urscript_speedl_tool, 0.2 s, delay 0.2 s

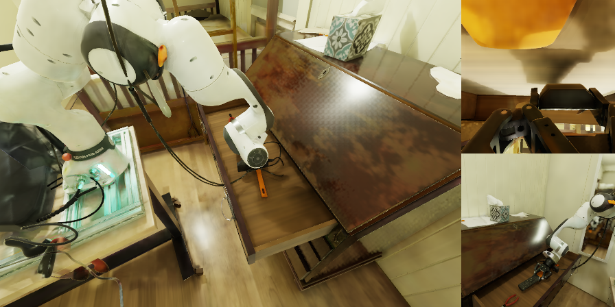R 11 616 682, -12 53 84, -98 4 -17, 56. Camera 667, -5 72 69, 100 8 0

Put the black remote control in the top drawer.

speedl(in_tool([-0.003, 0.000, 0.000, -0.01, 0.01, -0.01]), a=5)
rq_move(208)
